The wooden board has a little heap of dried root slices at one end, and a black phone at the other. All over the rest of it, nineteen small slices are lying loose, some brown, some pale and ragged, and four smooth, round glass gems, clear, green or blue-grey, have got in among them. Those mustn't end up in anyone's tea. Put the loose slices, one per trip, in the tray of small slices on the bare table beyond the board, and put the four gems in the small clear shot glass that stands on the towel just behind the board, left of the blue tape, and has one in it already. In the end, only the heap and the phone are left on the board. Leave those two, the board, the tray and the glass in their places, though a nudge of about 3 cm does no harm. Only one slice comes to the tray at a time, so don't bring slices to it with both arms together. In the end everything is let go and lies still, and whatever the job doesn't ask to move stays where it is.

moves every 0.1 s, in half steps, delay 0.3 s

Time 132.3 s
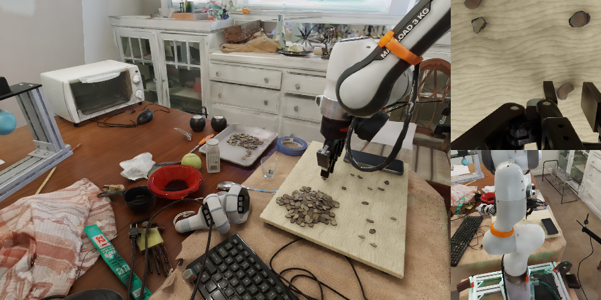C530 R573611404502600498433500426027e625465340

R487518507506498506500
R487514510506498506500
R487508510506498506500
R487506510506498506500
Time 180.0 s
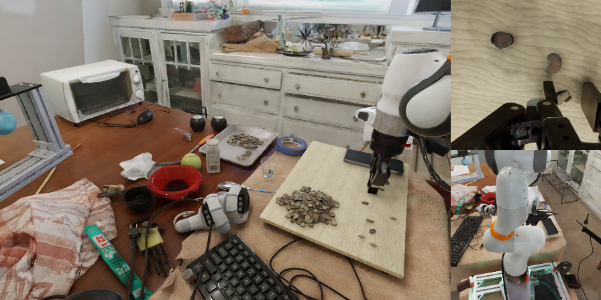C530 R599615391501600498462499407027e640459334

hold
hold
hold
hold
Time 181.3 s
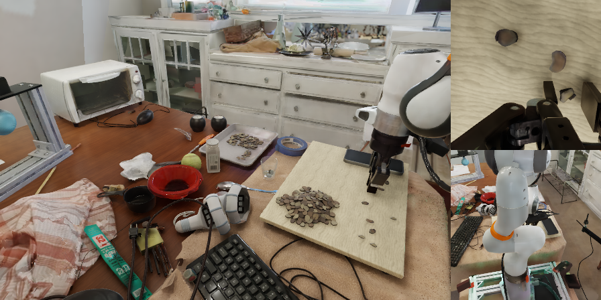C530 R599615392500600500462500407026e640459334

R500500500500500500491
R500500500500500500491
R490474507500500500491
R480446514501502501491
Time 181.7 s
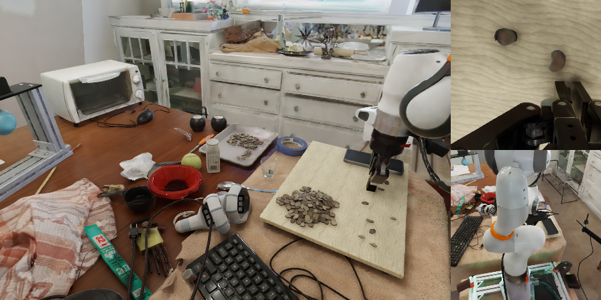C530 R599615392500600500462500407009e640459334

R460430525503504503491
R446420530503504503491
R433430537501504504491
R425448543
R420468544499506501491
R415484547499508501491
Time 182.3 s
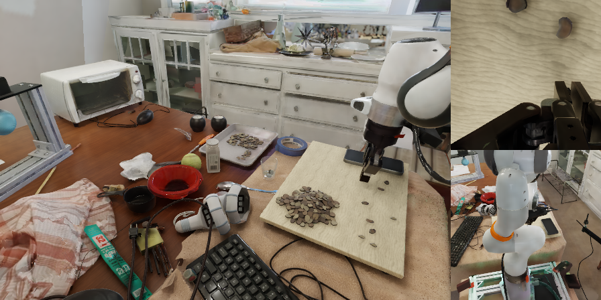C530 R593608397498600503462502408009e642459332

R410498548497508500491
R409504550497506500491
R407508551496506499491
R406506553496506501491
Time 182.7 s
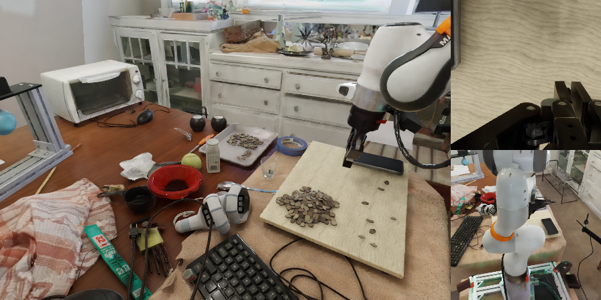C530 R583602404494600506461504408009e640459333

R406506553496506501491
R406504553496506501491
R406504553496506501491
R405504551496508501491
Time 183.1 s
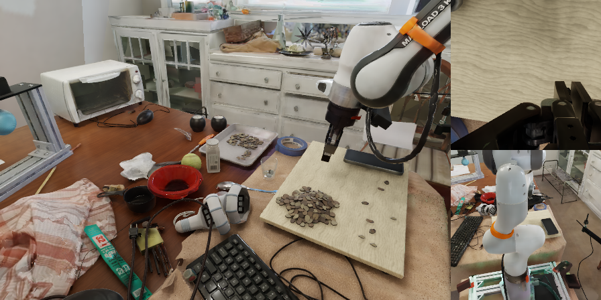C530 R570603411493599508459505409009e631462337

R405504551496508501491
R403506550496506501491
R403506550496506501491
R403506550496506501491
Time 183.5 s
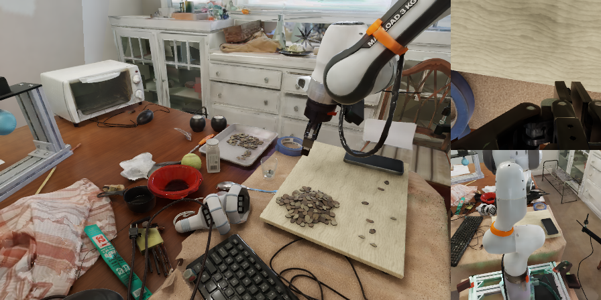C530 R558602419491599510458506410009e623467342

R405506551496508501491
R403506553494508503491
R403506553494506503491
R402506551494506503491
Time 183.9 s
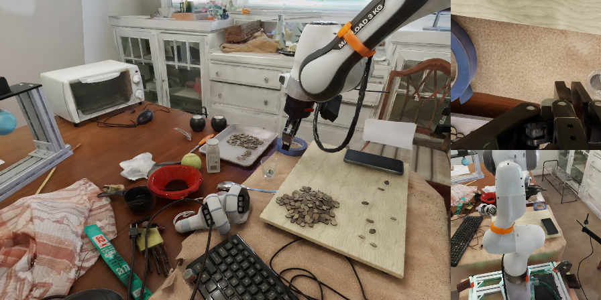C530 R545602427490599512456507410009e616472346

R403510553494506503491
R405514551494506503491
R406526550496508504491
R409538550496508504491
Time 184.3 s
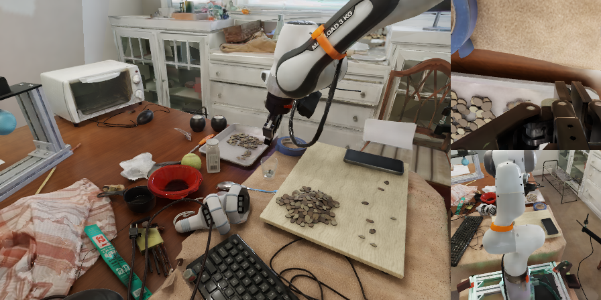C530 R533602435488598514455507411009e609479350

R417552544494506503491
R430560537494506503491
R446556530494506503491
R459552524493506501491
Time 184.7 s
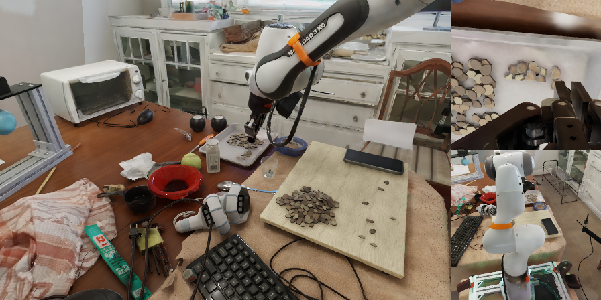C530 R520605442486598516453508412009e602488355

R467542518491504503491
R474534514491504503491
R480528511491504503491
R483522508491504503491
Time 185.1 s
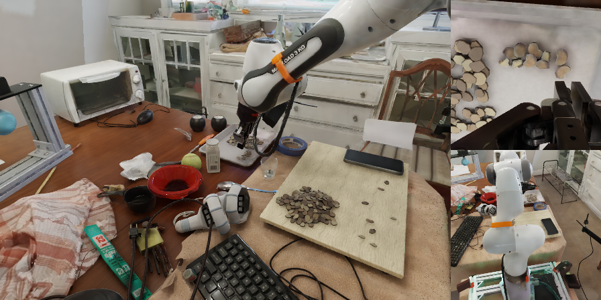C530 R513613446486597518452509413009e596498358

R484518504490504501491
R486518503490504501491
R487518501490504501491
R492516500490504501491
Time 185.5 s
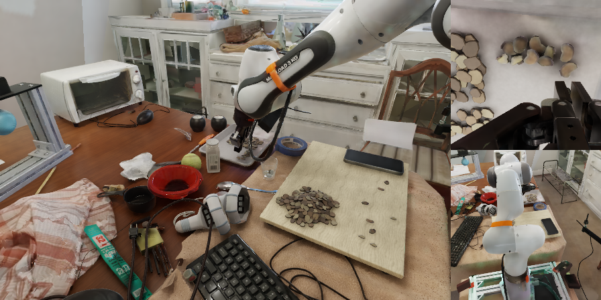C530 R511617448486597518452509413009e595503360

R494514500490504501491
R496510499490504501491
R497506497490504501518
R496504496490504501518
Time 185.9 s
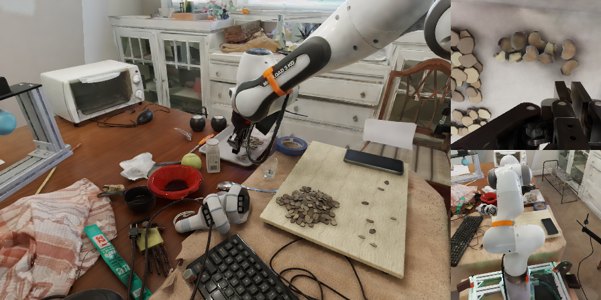C530 R509620449486597518452509413009e594506361

R497502494490504501517
R497502494490504501509
R500502494490504501500
R500502497491504503500
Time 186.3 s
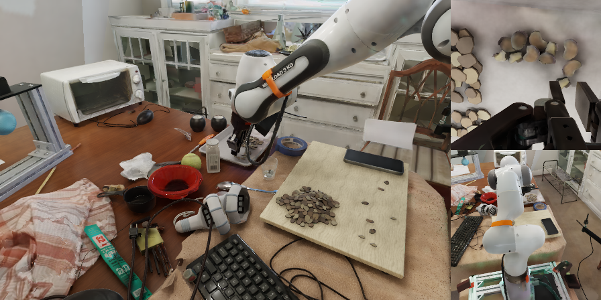C530 R509620449486597518452509413022e593507361

R500502500493504501500
hold
hold
hold
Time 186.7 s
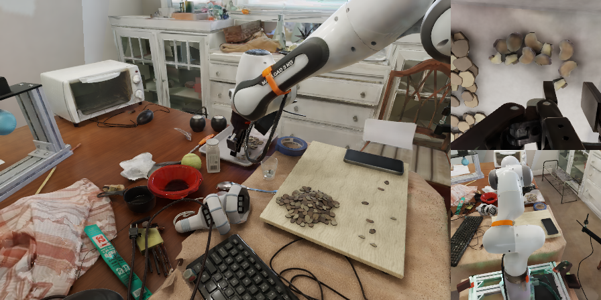C530 R509621449485598515451506413027e594507362

R509474489
R520448480500500497500
R534424469499502496500
R550406457497504494500
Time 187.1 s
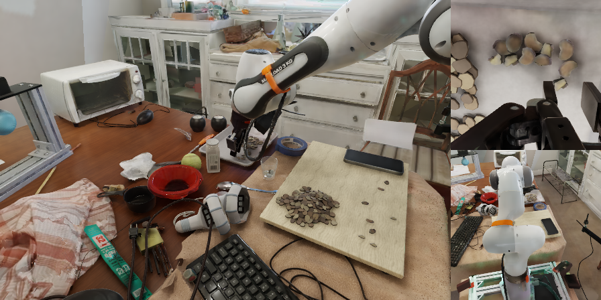C530 R509621449485598514450504414027e594507363

R570408440496504493500
R584418429496504493500
R599440418496504490500
R607458412496504490500
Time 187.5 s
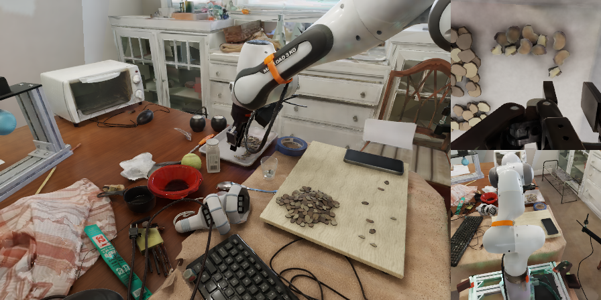C530 R509613448485598513449503414027e596502361

R613474409497504491500
R611482411500504492500
R611484414502504493500
R607484415503504494500
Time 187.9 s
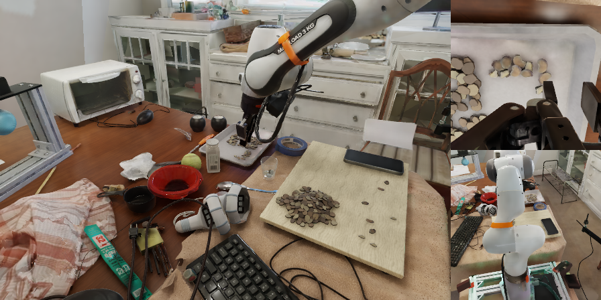C530 R518606439488599509448501415027e601490356

R606484416
R604482418503502497500
R603482416503502497500
R603482416503502497500
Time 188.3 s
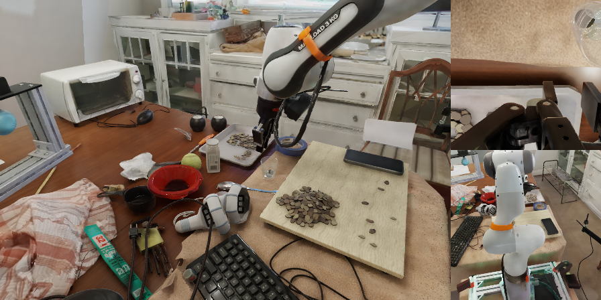C530 R530606429491599506446501416027e607481351

R601482418503502497500
R600482416503504497500
R599482418
R599482418504502499500
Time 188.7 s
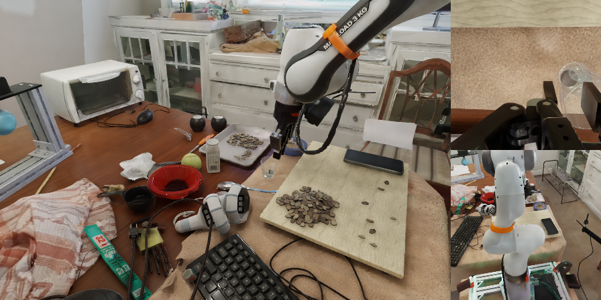C530 R542606419494600504445500416027e613473346

R596482418503502500500
R596482418503502500500
R593482418503502500500
R593484418503502500500
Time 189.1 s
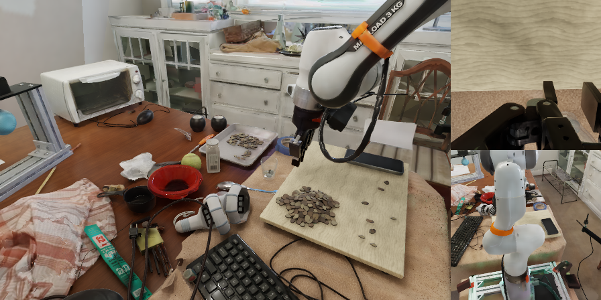C530 R554605409497600503443500418027e620467341

R592484416501502501500
R590484415501502501500
R589484416503502503500
R586484416503502503500
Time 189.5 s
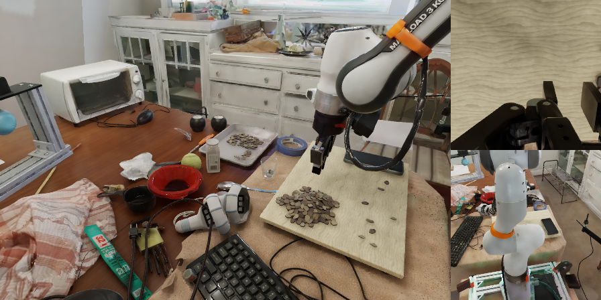C530 R566605399499600501442500418027e628463336

R583494416503502503500
R576500423501502504500
R560502439503502506500
R544514454504502507500
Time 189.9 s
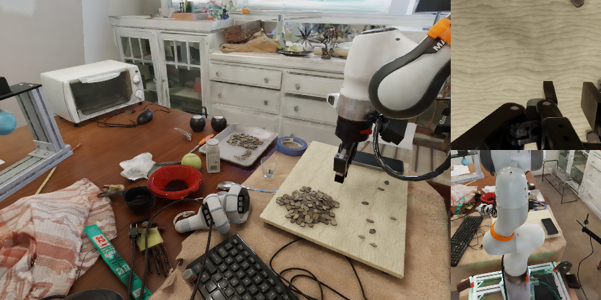C530 R577605390502600499441501419027e637459331

R532522466506500506500
R523528475506500506500
R519528479504498504500
R516528485504498504500
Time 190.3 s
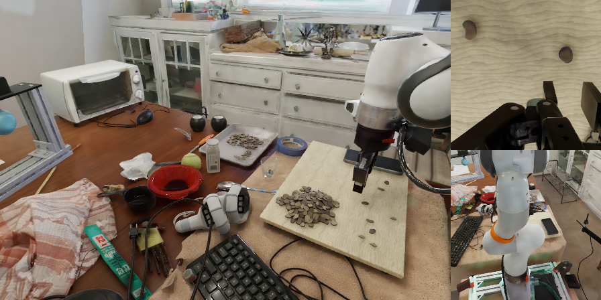C530 R585607382502600498439500420027e643458328

R513526487504498504500
R510524487504498504500
R509518489
R506518489
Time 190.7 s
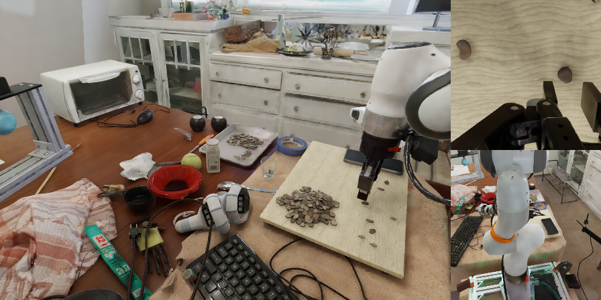C530 R588610380502600498439500421027e642458329

R504518490503498506500
R504516490503498506500
R503512489503498506500
R503508489503496506500
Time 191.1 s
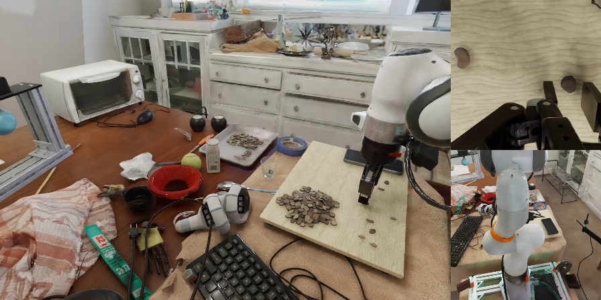C530 R589613379502600499439500421027e640458330

R502504490503496506500
R502502490503496506500
R502502490503496506500
R504502490
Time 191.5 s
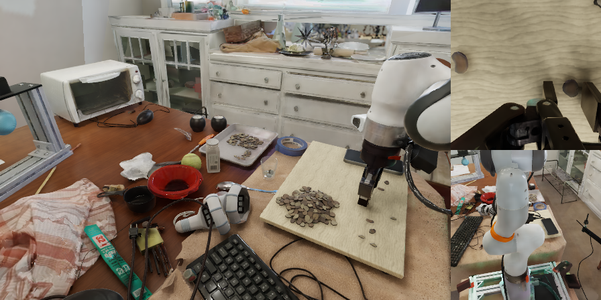C530 R589615379502600499438500421027e639459331

R503500492
R504500493
R504500493
R504500493
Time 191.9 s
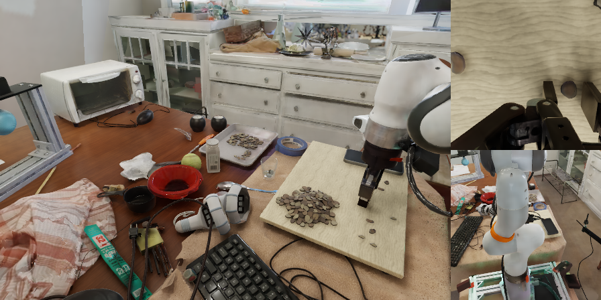C530 R589615379500600500439500421027e639459331

R503500494
R503500494
hold
hold
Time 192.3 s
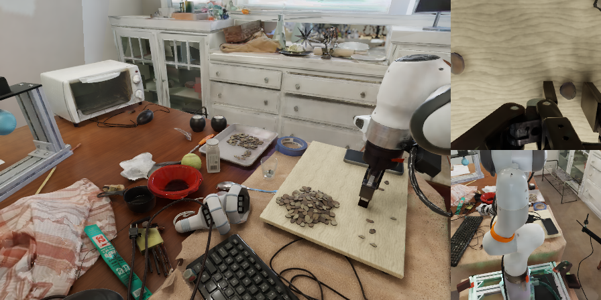C530 R589615379499600501440500420027e639459330

hold
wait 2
R500500500499500499473
R500500500499500499473
R501500501499500499476
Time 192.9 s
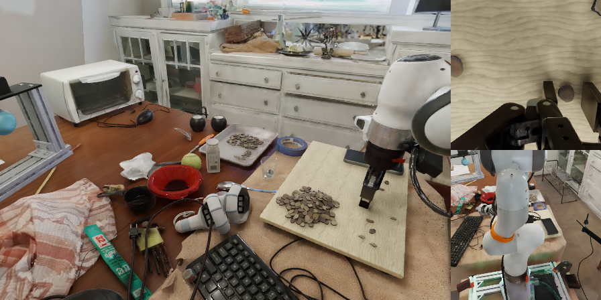C530 R589615378499600500440500420027e639458330

R501500504500500497485
R503500506500500497490
R503500506500500497490
R503500506500500497490
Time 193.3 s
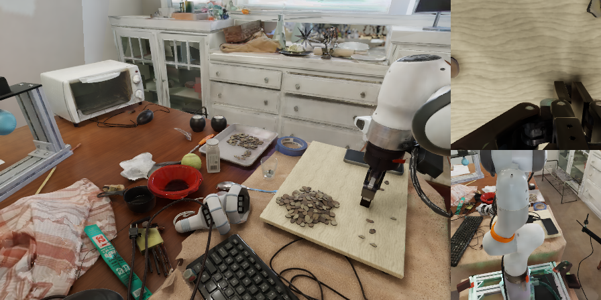C530 R589615377499600500440500420010e639458330

R503500506
R501500507
R501500507
R498500507
R498500507
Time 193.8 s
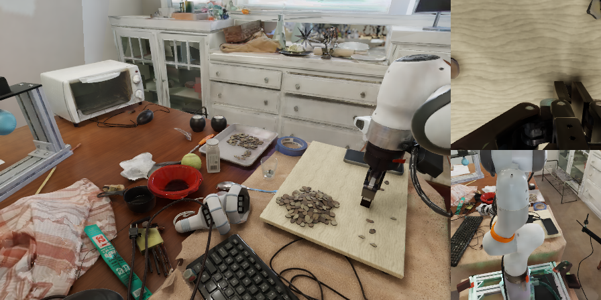C530 R589615377500600500440500420010e639458330

R497500506
R496500504
R494500503
R496500501
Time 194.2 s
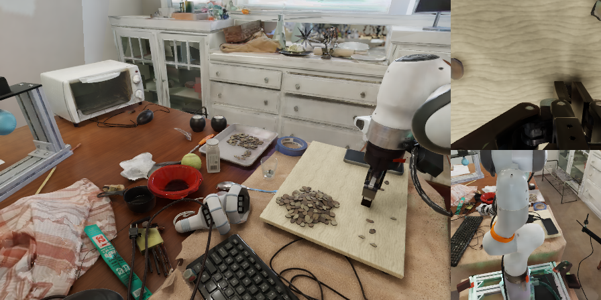C530 R590615378501600500440500420010e640458330

R494500500
R496500499
hold
R489474506503500503490
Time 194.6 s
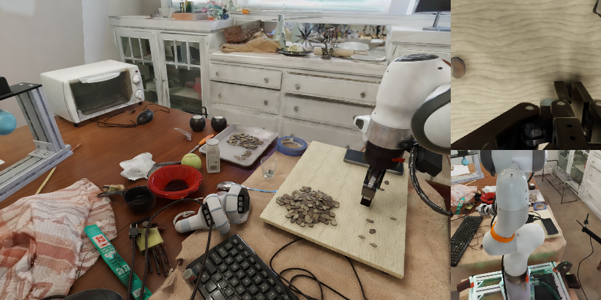C530 R589615378501600500440500420010e640458330

R481446515
R466432531503500506490
R456422540503500506490
R447434552504500507490
R443452559503500506490
R438474563503500506490
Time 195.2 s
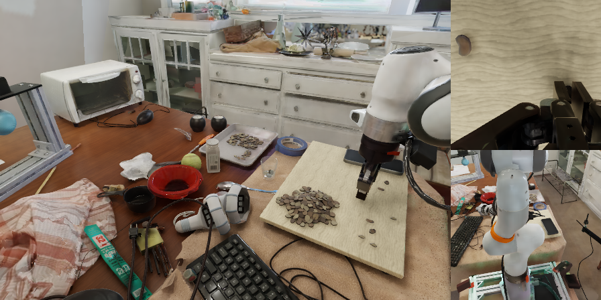C530 R586610382500600502440501420010e641458329

R436490566
R431504567500498503490
R427510568500496503490
R426512570
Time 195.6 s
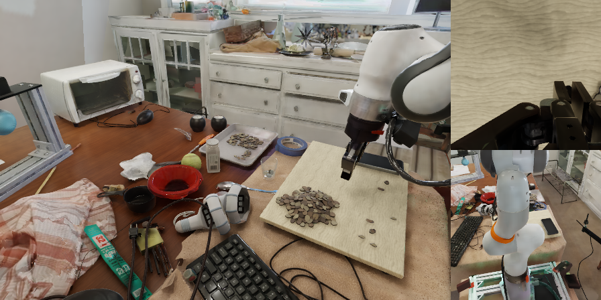C530 R577602391497600505439502421010e641458329

R423512570500496503490
R421510571
R421508571501496504490
R421508571501494504490
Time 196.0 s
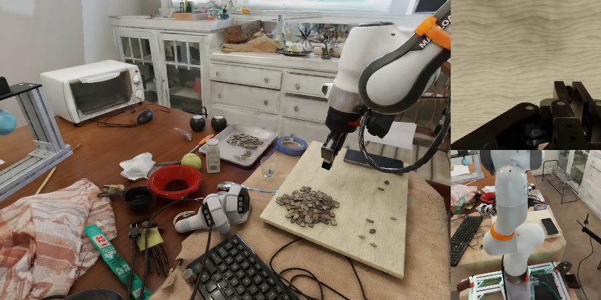C530 R568602401495600507438502421010e633461334

R423508570501494504490
R423508570500494503490
R423508570499496504490
R420508570500496506490
